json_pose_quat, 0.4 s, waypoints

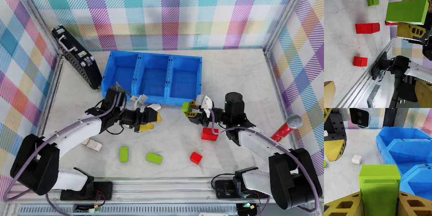R 272 -102 171, 37 90 -24, 93 -35 14, 31. L 219 30 165, -4 -91 -41, -11 -40 91, 85. Camera -165 -12 950, 50 1 -87, -1 -100 -2
{"right": {"position": [0.272, -0.102, 0.171], "rotation": [0.304, -0.623, -0.483, -0.535], "gripper": 0.031}, "left": {"position": [0.219, 0.030, 0.165], "rotation": [0.543, 0.838, -0.059, 0.014], "gripper": 0.085}}

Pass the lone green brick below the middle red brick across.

{"right": {"position": [0.278, -0.160, 0.131], "rotation": [0.162, -0.716, -0.524, -0.433], "gripper": 0.000}, "left": {"position": [0.187, 0.040, 0.119], "rotation": [0.360, 0.929, -0.088, -0.001]}}
